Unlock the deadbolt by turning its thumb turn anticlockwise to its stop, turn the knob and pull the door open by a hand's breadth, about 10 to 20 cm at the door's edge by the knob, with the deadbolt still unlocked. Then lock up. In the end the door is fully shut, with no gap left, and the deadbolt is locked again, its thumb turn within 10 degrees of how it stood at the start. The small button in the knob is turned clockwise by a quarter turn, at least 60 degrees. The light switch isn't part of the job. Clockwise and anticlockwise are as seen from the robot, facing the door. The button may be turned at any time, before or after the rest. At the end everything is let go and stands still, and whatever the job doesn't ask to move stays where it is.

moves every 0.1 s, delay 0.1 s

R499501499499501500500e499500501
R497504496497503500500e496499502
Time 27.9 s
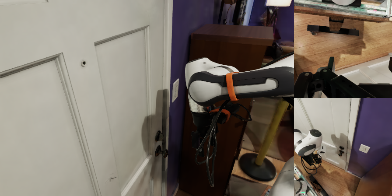C530 R554634375515594470430489430087e619540309

R494508491494506501500e492497505
R490512486490511502500e486495509
R486516482485516502500e481493513
R482519479482520502500e475492517
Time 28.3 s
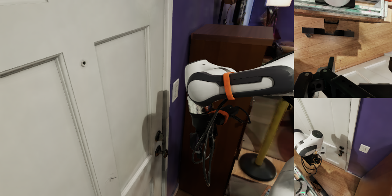C530 R552636373512592463427483434087e617539310

R477521477478524501500e470491523
R472521476475528501500e467491528
R467520477472531501500e465492533
R463518480470534501500e464493538
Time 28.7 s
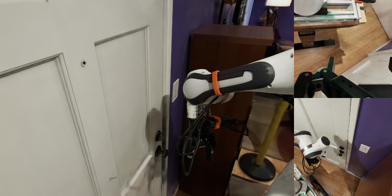C530 R545642366498582443415468458087e610537316

R459515486467537502500e465495543
R455512493465539502500e466498548
R453510503463542502500e468501552
R452508514462543502500e472504556
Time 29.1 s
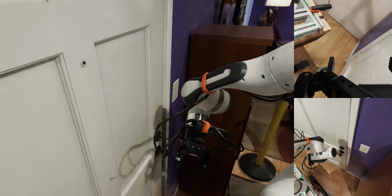C530 R530647362465557425410458510087e600536330

R453507525460545502500e476508560
R457506537460546503500e481511562
R462508549459546503500e486515563
R471511561459547504500e491518563
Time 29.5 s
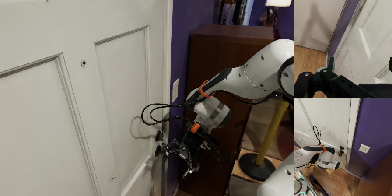C530 R518649369434531432425466557087e594538344

R480514570459547505500e497522563
R490518575460546506500e503524562
R500523577461545506500e508526558
R509527576463544507500e512528554
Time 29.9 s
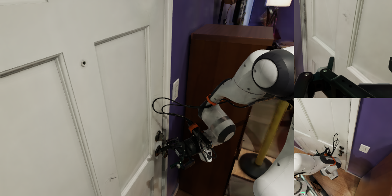C530 R511655389407508465465492593087e593543361

R518531573465542507500e515529550
R525533567468539508500e517529545
R530534561470537508500e519528540
R533534553473534508500e519527535
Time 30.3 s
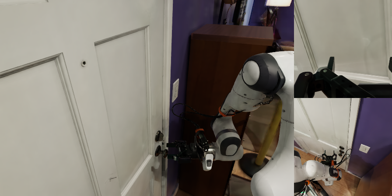C530 R516666412400499508507523597087e596551376

R534533545476531507500e519525529
R533529536479526507500e518522524
R529524528483522507500e516518519
R524517521486517506500e513514513
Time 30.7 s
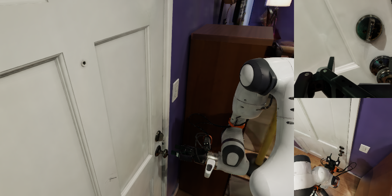C530 R526677425407500538534544583087e600559385

R516510514490512505500e510509508
R509502508494508504500e507504503
R504496505496505504500
R502494503497503504500
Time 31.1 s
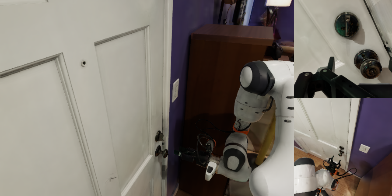C530 R531682429412502548542551575087e603562388

R502493502498502503500
R502494502498502503500
R502494502498502503500
R502495501498502502500
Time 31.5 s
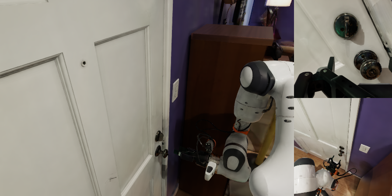C530 R531682429413501549542552574087e603562388

R502496500
R501497499
R501497499
R500497499
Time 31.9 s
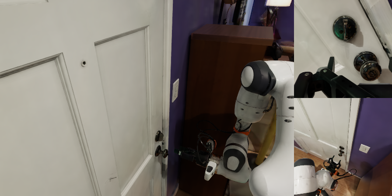C530 R531681430414500550542554573087e604562388

R500497500
R500497500
R500498500
hold
hold
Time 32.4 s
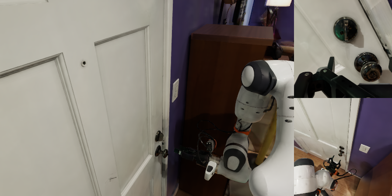C530 R531680430414500550542554573087e604562388

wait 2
R500502500
hold
R486491508500499500460
R473481516500499500460
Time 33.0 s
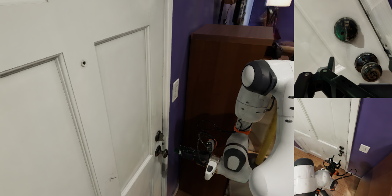C530 R531680430414500550542554573086e603561387

R465476520500499500460
R463477520500498499461
R467481517501497499469
R473487515500498499479
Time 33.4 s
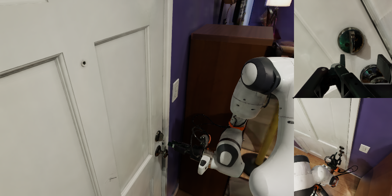C530 R523674434414499551542554572051e600557383

R483494511500499499488
R486499510
R487501509
R486502510
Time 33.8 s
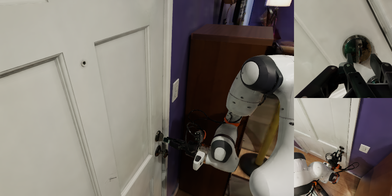C530 R518671437414499551542554573035e597555381

R485502510
R485502509
R486502508
R487503508
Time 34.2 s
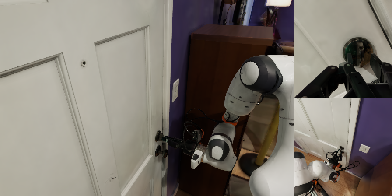C530 R516670438414500551543554573035e596555381

R487504508
R489504507
R491505506
R493505505
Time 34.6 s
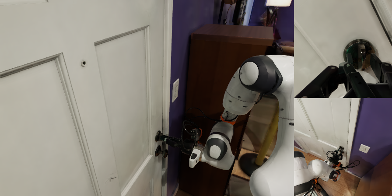C530 R514670439414500551542554573035e596555381

R494505505
R494505505
R494505505
R494505504
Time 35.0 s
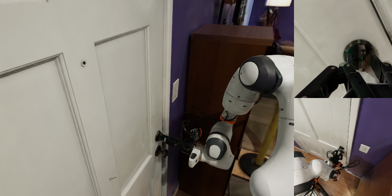C530 R514670440414500550542554573035e596555381

R495505503
R497505502
R500504501
R501503501
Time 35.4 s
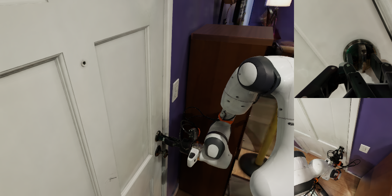C530 R512670440413500550542554573035e595556382

R502501500
R502499500
R502498500
R502498500
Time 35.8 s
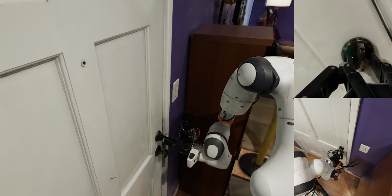C530 R512671441413500550542554573035e595557382

R501498500
R501498499
R500498499
R500498499
R500498499
R500498499501499500465
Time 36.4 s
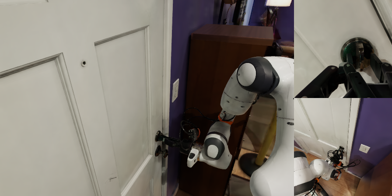C530 R512671441413500550542554573035e595557382

R501498499501499500465
R501498499501499500468
R500498499501499500478
R500498499501500500487
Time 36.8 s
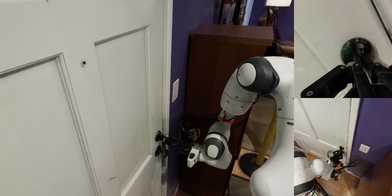C530 R512671441413500550542554573011e595557382

R501499500500500500490
R501499500521500488490
R501499500541500476490
R501499500556500468490
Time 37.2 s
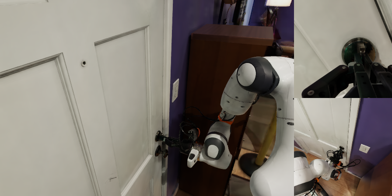C530 R512671440413500549544544578009e595557382

R501499500564500464490
R501499500567501462490
R501499499568501461490
R501499499557501468490
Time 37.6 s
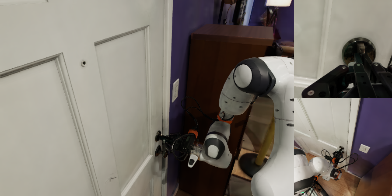C530 R512671441413500549547473584009e592556381

R501499499545501474490
R501499499527501484490
R500500499514502492490
R500500499506502496490
